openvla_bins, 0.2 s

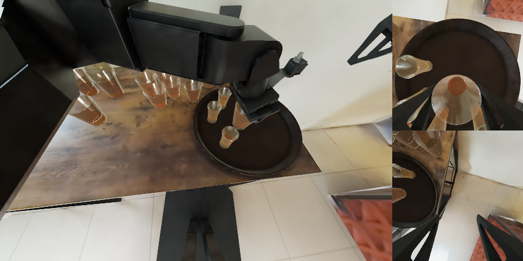R 417 -183 269, -9 28 96, 93 -31 18, 71. L 161 -63 323, 40 37 84, 25 83 -49, 79. Base. Camera 327, 0 -50 -86

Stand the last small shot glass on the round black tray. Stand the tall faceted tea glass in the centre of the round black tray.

128 128 128 128 128 128 186 129 128 129 128 128 128 98 128 128 128
